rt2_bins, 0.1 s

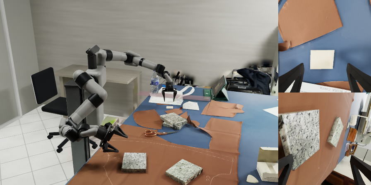R 301 -566 112, 86 6 -50, 50 3 86, 90. L 553 157 62, 1 -31 -95, -100 -4 0, 64. Base. Camera 484 -1689 793, -8 94 -34, 100 8 0

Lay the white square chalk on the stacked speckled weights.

0 128 128 128 128 128 128 0 129 128 128 129 128 128 70 128 128 128
